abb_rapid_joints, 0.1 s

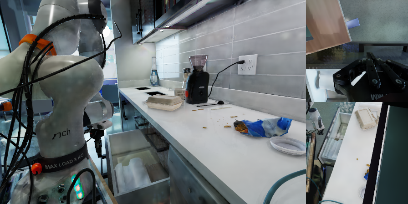R joints 61 33 -9 -152 -44 187 114, 163 317 -185, -1 0 -100, 28 96 0, 0. Camera -15 -466 269, 56 80 -22, 81 -58 -4
MoveAbsJ [61.5,33.4,-8.5,-152.1,-43.9,187.0,113.7], vmax, fine, tool0;
g_MoveTo 0.0;

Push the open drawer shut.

MoveAbsJ [66.9,42.3,-13.3,-147.4,-42.5,192.0,114.5], vmax, fine, tool0;
